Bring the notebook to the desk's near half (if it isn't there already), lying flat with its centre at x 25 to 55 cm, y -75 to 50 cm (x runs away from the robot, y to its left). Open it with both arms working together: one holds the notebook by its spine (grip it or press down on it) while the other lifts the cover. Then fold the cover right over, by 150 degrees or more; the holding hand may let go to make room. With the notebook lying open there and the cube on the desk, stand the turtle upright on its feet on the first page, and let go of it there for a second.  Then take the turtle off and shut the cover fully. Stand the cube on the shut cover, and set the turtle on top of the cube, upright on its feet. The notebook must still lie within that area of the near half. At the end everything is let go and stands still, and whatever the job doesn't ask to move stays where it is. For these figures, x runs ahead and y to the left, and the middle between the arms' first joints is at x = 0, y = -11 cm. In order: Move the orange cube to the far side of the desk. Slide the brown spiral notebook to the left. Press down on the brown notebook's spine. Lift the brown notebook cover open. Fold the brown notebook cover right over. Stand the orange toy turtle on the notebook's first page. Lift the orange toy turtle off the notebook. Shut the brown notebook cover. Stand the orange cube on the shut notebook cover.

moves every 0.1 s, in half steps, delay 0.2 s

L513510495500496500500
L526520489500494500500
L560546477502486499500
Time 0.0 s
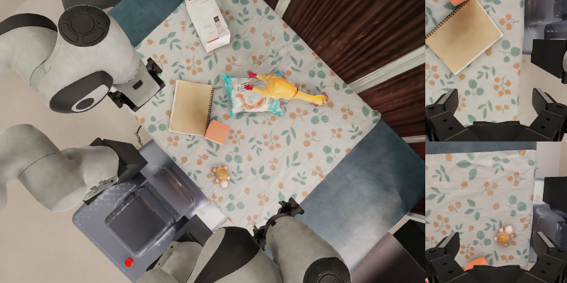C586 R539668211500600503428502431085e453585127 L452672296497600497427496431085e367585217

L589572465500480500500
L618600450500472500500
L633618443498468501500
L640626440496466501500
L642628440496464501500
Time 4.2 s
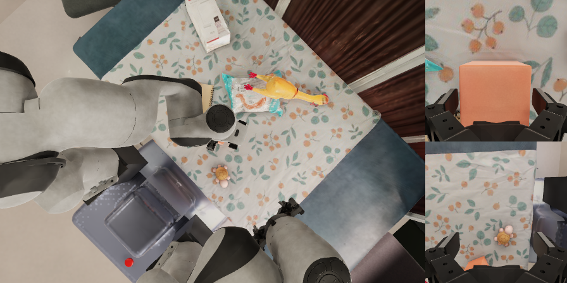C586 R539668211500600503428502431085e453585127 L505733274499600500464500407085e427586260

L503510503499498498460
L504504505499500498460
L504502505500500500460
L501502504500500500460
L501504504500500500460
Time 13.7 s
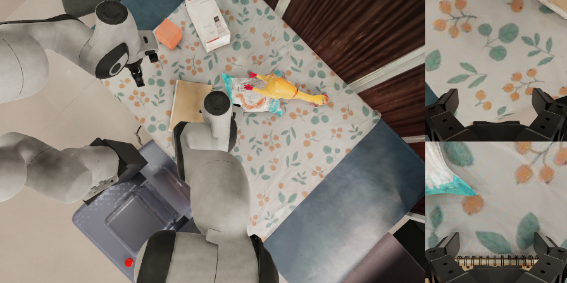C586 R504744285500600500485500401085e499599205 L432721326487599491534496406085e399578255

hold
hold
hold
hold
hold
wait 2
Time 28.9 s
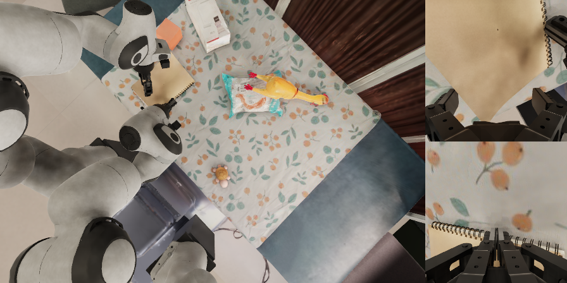C586 R460740301517587546426542448001e444606204 L436730316482591464537472411085e408583271

R505504490 L519488474494492496500
R505504490 L515496478495496498500
R505504490 L514500478497496497500
R503504490 L512500479497496497500
R503504490 L509500482497496497500
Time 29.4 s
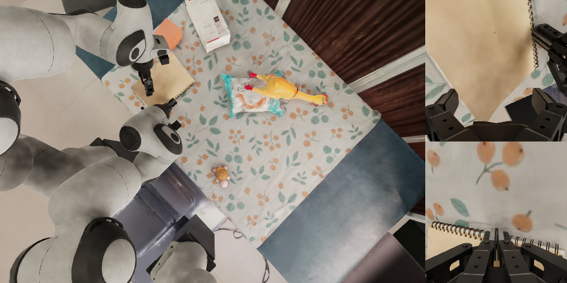C586 R460740301517587546426542448001e444606204 L438727315486591461541470414085e407582268

R503504490 L502500489
R503504490 L496500495
R503504490 L496498499
R503504490 L495498504
R503504490 L495498504
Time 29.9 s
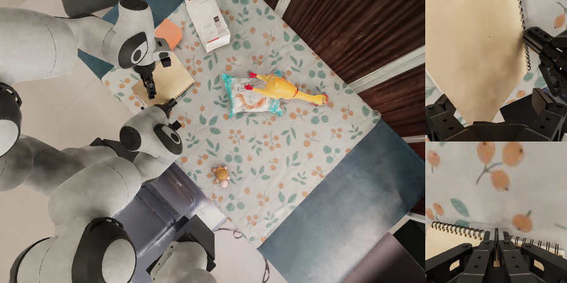C586 R460740301517587546426542448001e444606204 L440727312488590459542467415085e407582268

R503504490 L498498505
R503504490 L497498503
R503504490
R503504490
R503504490
R503504490
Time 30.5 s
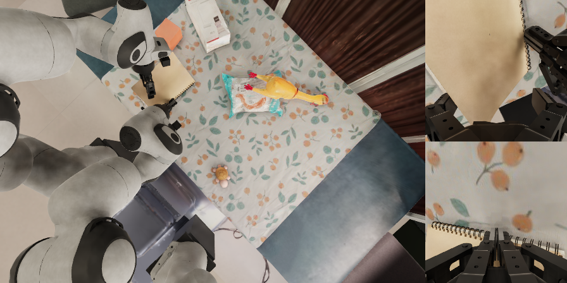C586 R460740301517587546426542448001e444606204 L440727313488591459543468416085e407581267

R503504490
R503504490 L508488497501494502485
R503504490 L516474492503486503485
R503504490 L529454486506476504473
R503504490 L538438476507468508482
R506488487 L546436469512466509485
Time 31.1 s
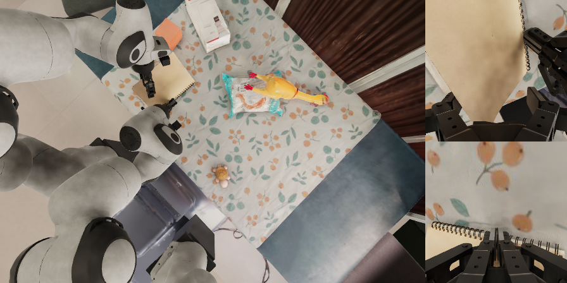C586 R460740301517587546426542448001e444606204 L440725313490591460545468416071e406581265

R507472483 L549440466513466508491
R528450452 L553448463518470509485
R549428422 L550456461520472508485
R570408385 L553466463524480509488
R576394361 L555474464529486509500
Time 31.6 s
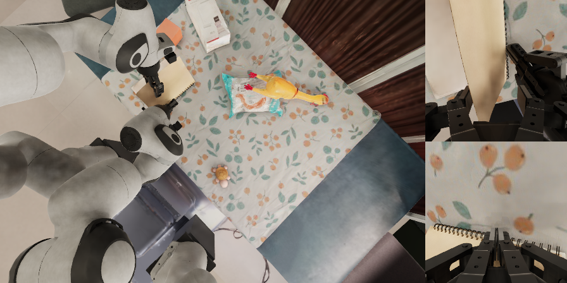C586 R463739300518587546426543448001e444605203 L449716309493594465560476424048e403578255

R582402340488504508499 L567486462536490511510
R582416327476512517499 L573496460541494515510
R582438321466518525499 L577516460552496520517
R578452318459522529499 L580532462557498523510
R572470312453524535499e613422344 L582552461553498518509
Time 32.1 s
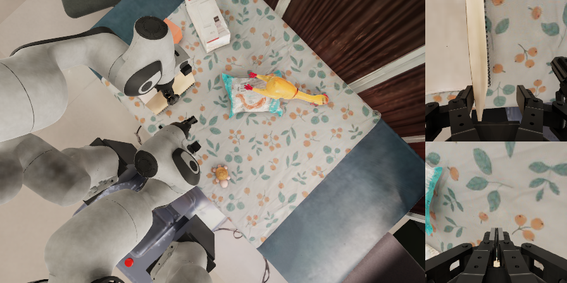C586 R483724281524587543424545453001e450591188 L461711301489598482566494425050e401577246

R574490298448526539499e528456355 L583566458547500513500
R585508277442532541540e465482377 L580580462536500506500
R600514258440536546540e435496392 L577590465529500503500
R601522255448536550540e437500418 L572590471521500499500
R595528263455536554540e453502444 L569590474515498499500
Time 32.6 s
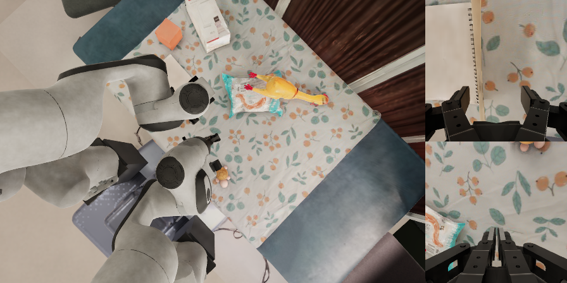C586 R500716263524594526415533459009e464580171 L472719293478596515563526427060e408578247

R567528303468530549540e467502467 L564582478510498499500
R535530352480520541540 L559576480508498497500
R501528413486506526536 L555562481
R480526448490500518527e490504508 L552550480
R469524466490496514518e484506510 L554532479
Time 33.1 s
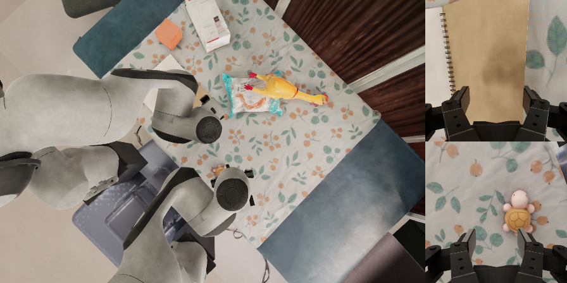C586 R519718233507600505403508475054e457581165 L479731288476594525562534429060e419582258

R469520471491496512509 L553518477
R471518472491494510500 L546512486
R474516473491494512500 L536508494
R479516478493496509500 L525508500
R488512483496498506500 L522510501
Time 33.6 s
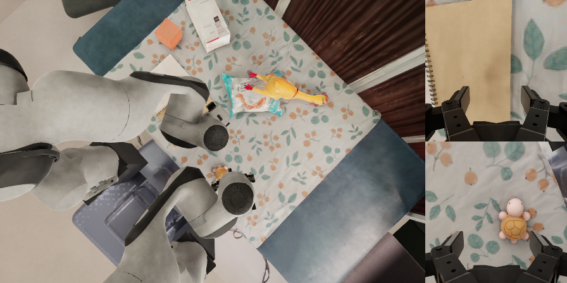C586 R518720230504600503403504475076e455581165 L484735283478594524562533429060e424585262

R492508490 L520510502
R496504495 L520510502
L518510502
L511508502
L506504500
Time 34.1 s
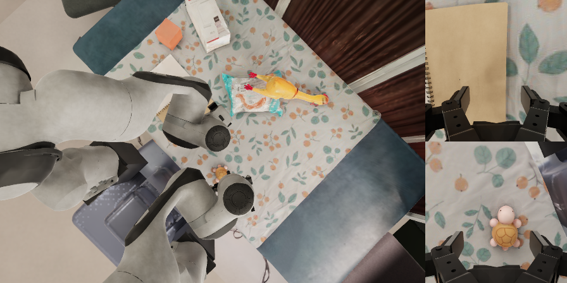C586 R516721228500600500403500474076e455581166 L486735283478595524563533429060e425586262

hold
hold
L498496501
L496496501
L496496501
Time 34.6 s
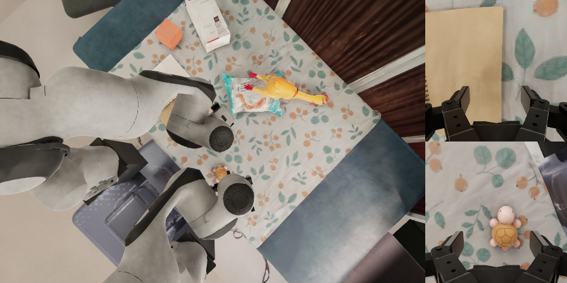C586 R516721227500600500403500474076e455581166 L487737283478594525563533430060e426587264

L496496501
L496496501
L496496501
L496496501
L496496501
L498480501
L497464499
L491428505
L484398510
R494512508e500504517 L452398551494498496500
R488522515e514502527 L423410588491496493500
R479542524 L394436620488494489500
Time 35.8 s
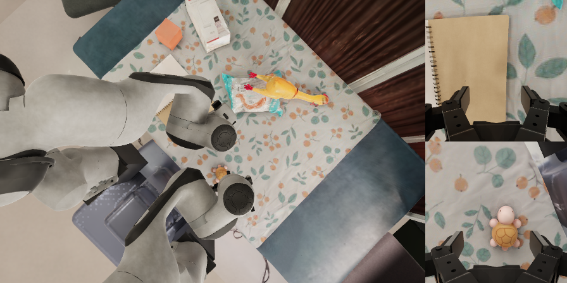C586 R516721228500600500403500474076e455581166 L488728285478594525564534431060e422584259

R476556534 L382456635485492488500
R474556535 L386470633485492482500
R476550534502504506500 L392476629485494480500
R485542529502504506500 L400478626486494479500
R493540522504504505500e586500540 L404478625486496479500
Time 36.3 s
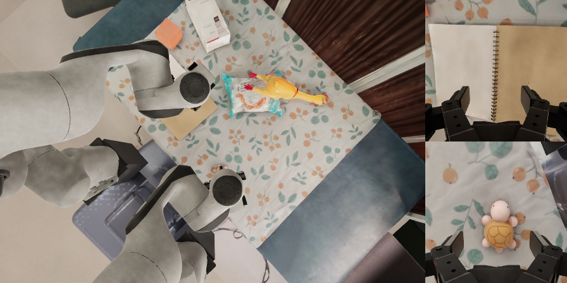C586 R512729230502600499404502472076e460581173 L470716308479596518569528433060e407578250

R497542516504504505500e555510549 L409478627486496479500
R502544512503504503500 L411478628488496479500
R505544509 L414476636489494481500
R508544504 L418474641491494480500
R515534499 L419478645489494481500
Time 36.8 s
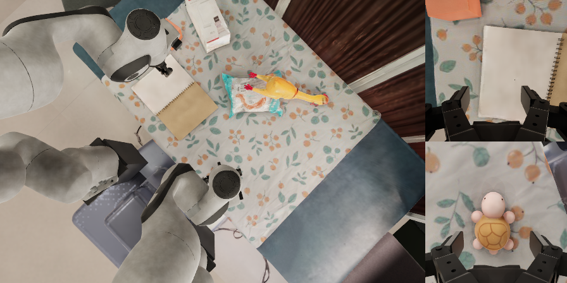C586 R509737233499600500403499474076e472582181 L449711332487599509574516435060e401578252

R516524499497498492500 L418482647488496483500
R518516498497498492500 L424488639487496486500
R516510499498498494500 L431492630485496488500
R516508499498498494500 L453500603488498489500
R516506499 L471504580490500491500
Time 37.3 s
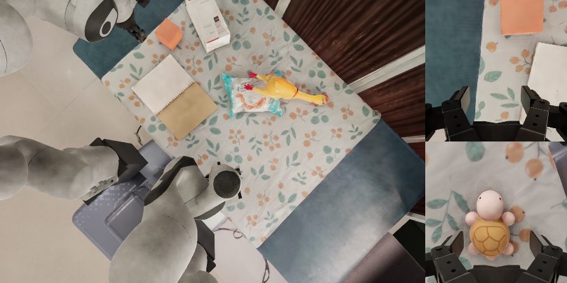C586 R508741234498600501403498475076e471584187 L431704356496600504579506438060e399578259

R515506499498498494460 L491510552493500492500
R508504499499498496460 L500510532494502494500
R504504499499498498460 L505510520496502495500
R500502500500500500460 L505508515496502495500
R500500500500500500460 L505506513496502495500
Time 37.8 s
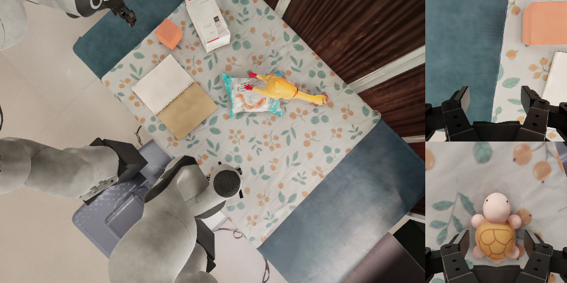C586 R510742234500600500403500474058e470585188 L425703367498600501580502439060e400581267

R500498500500500500460 L505506513496502495500
R500498500500500500462 L502506512
R500498500500500500462 L500506511
R500498500500500500462 L498504507
hold
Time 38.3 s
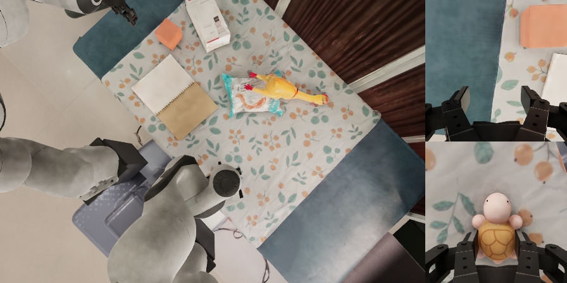C586 R510742234500600500403500474038e470586189 L426704368500600499579500439060e400581269

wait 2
L499498496
L499498496
L499498496
L499498496
L499498496
R496500499 L499498496
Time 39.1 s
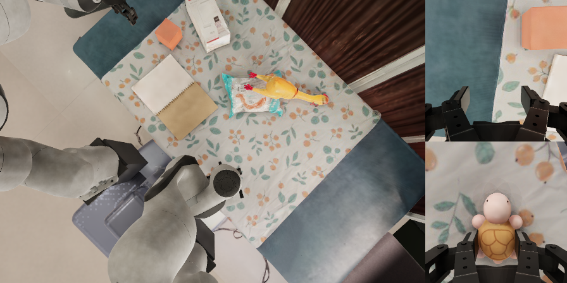C586 R511742234500600500403500474038e470586189 L426705369500600499579499439060e400582270

R496500499 L499498496
R496500499 L499498496
R496500499 L499498496
R496500499 L499498496
L499498496
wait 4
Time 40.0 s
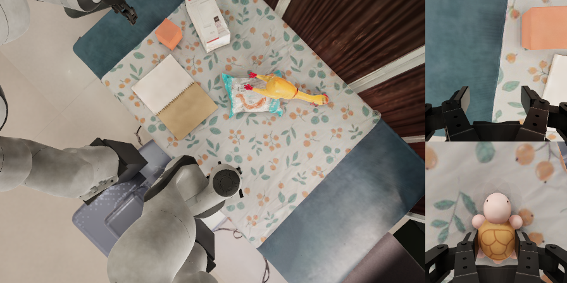C586 R510742234501600500404501473038e470586189 L426704369500600499579499439060e400581270

hold
hold
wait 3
R499482498
R499466498
R490438520501498502490
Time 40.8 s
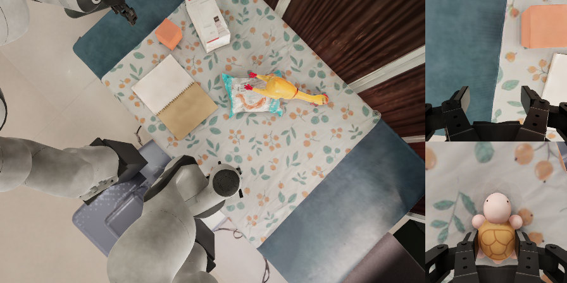C586 R511741234501600500404501474038e470585188 L425704368500600499579499439060e400581269

R477420542502496506490
R457420589503490508490e526474434
R443426628503484508490e506490475
R431436662502480506490
R433446672501480502490
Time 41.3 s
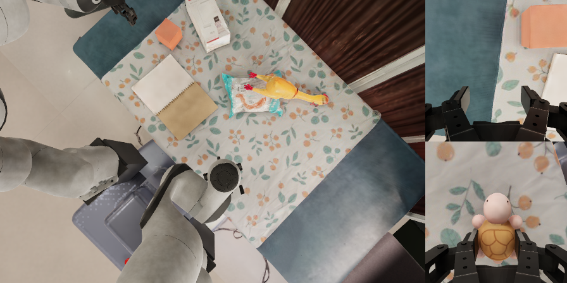C586 R509732240502600499405502470038e472581179 L425704368500600499579499439060e400581269

R429462667497478499490
R426480657497478497490
R415500650494474496490
R409514646494472494490
R403522646494470494490e413578598
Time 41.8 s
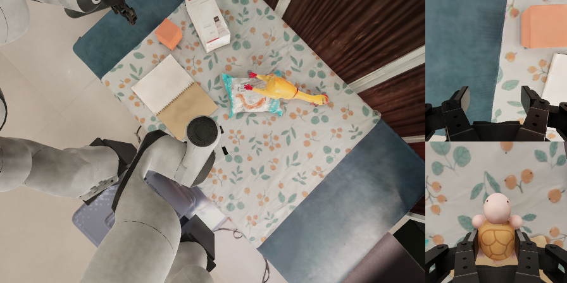C586 R492721269498600503409499458038e466584183 L425704368500600499579499439060e400581269

R400526649494470496490e426582598
R398528650495472498490
R397526653496472499490
R400534645496476501490
R405542639496476501490
